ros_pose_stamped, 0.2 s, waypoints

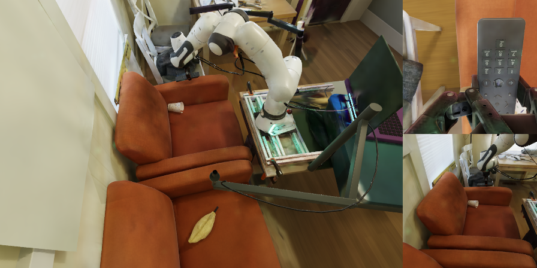R 398 -524 255, -19 -4 -98, 1 100 -4, 46. Camera 470 644 1278, -7 -54 -84, -99 14 0
pose: {position: {x: 0.3983, y: -0.5236, z: 0.2553}, orientation: {x: -0.008, y: -0.995, z: 0.021, w: 0.096}}
gripper: {position: 0.0459}

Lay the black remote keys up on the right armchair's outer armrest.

pose: {position: {x: 0.4099, y: -0.5299, z: 0.2262}, orientation: {x: 0.003, y: -0.997, z: 0.001, w: 0.081}}
gripper: {position: 0.0057}
